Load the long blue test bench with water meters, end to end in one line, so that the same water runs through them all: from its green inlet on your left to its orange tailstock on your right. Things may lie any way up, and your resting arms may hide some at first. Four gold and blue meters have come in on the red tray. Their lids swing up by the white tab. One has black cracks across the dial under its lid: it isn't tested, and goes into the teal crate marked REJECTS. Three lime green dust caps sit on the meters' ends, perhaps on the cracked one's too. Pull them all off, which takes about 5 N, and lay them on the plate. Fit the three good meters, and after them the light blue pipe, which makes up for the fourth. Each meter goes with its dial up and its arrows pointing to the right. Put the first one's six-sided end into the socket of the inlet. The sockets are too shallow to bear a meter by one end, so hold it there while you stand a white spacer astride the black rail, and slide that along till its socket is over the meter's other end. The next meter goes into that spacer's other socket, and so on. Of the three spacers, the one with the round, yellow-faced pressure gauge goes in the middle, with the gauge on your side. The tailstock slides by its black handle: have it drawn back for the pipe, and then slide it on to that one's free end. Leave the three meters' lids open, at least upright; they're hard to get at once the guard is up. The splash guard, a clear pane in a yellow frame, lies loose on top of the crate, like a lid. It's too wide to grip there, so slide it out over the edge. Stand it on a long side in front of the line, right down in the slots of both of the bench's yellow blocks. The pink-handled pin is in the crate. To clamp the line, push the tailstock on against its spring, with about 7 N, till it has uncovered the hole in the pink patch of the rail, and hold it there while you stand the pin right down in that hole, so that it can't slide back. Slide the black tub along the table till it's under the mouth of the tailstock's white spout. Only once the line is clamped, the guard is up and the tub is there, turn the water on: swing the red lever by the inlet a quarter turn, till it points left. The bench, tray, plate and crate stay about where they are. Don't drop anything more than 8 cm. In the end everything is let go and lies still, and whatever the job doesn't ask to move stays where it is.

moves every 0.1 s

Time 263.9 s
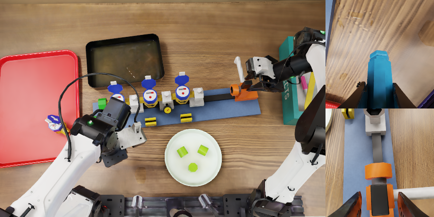C572 R564701335436577498496500600037 L462707283503600500547499411024

L520500502509508473490
L521499502509509473490
L521499501509510473490
L521498501510510472490
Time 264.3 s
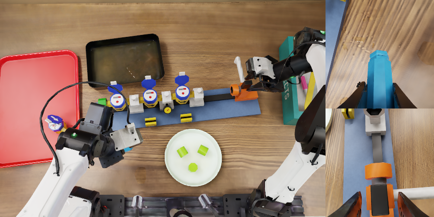C572 R564701335436577498496500600037 L466710285530595512543498410024

L522497501511510472490
L523495502511510471490
L523497501510510471490
L523498500509510470490
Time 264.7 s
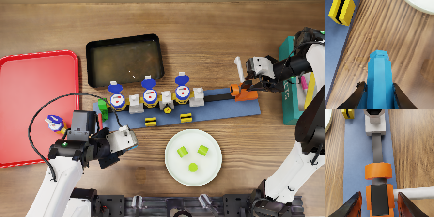C572 R564701335436577498496500600037 L469712287552583521539499408024

L524497499509510470490
L524494500511510469490
L523493500511510470490
L522492500512509470490
